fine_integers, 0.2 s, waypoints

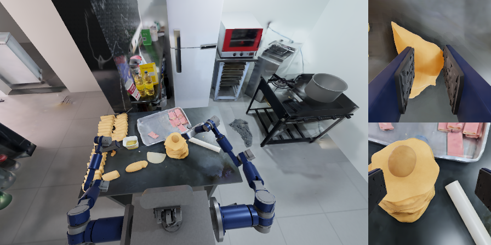R 585 -113 224, 48 32 -82, 55 -83 0, 86. L 595 514 20, 25 4 -97, 22 -97 1, 24. Camera -65 -45 1167, 62 -4 -78, -8 -100 -1
58484,-11269,22415,-27195,-8187,-8610,8600,59509,51436,1977,-30810,-3525,-3996,2407

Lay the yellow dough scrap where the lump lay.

58256,-11067,21997,-27148,-8249,-8706,8600,59505,51434,1973,-30810,-3505,-4000,948
